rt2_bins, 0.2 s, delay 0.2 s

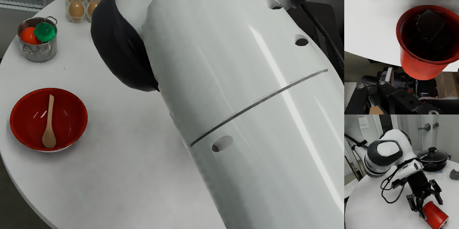R 506 -293 84, -9 -61 -79, 99 -13 -1, 84. Camera 1 197 862, 55 -18 -81, -10 -98 15

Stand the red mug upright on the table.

0 128 128 124 128 128 128 0
